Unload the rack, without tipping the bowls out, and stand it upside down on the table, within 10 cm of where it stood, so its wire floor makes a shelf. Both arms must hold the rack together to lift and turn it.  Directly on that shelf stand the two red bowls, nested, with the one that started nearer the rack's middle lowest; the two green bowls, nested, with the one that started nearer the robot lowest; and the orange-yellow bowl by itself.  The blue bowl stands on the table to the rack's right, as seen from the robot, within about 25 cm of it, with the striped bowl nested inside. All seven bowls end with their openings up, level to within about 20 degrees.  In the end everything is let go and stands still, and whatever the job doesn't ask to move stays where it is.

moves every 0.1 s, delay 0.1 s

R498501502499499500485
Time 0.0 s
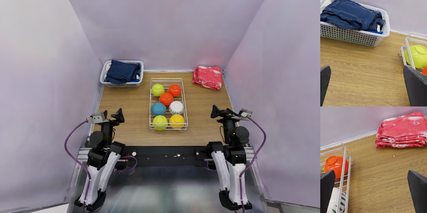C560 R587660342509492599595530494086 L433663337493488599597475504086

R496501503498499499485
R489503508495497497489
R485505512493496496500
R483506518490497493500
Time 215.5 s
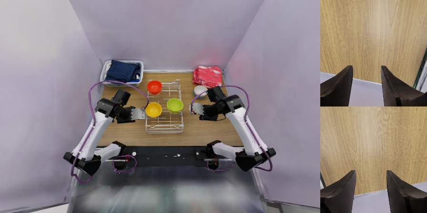C560 R569683336479596520503480598036 L449682333522595523505523403034

hold
hold
hold
hold
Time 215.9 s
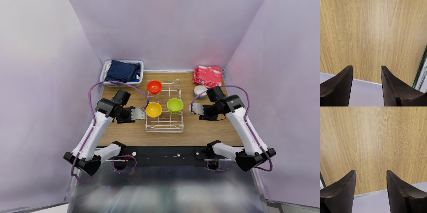C560 R569683336479596520503480598036 L449683332522595523505522403034

hold
hold
hold
hold
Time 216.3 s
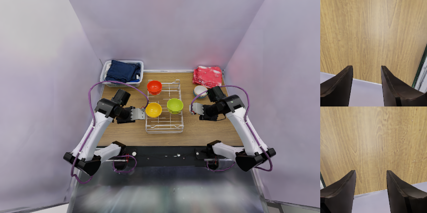C560 R569683336479596520503480598036 L449683332522595523506522403034

hold
hold
hold
hold
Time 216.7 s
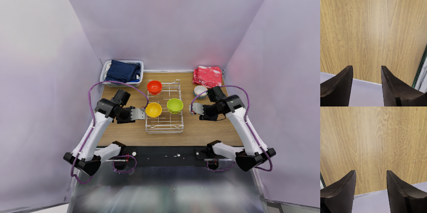C560 R569683336479596520503480598036 L449683332522595523506523403034

hold
hold
hold
hold
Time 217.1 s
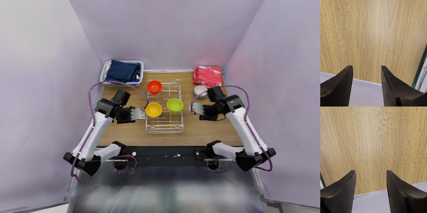C560 R569683336479596520503480598036 L449683332522595523506523403034

done
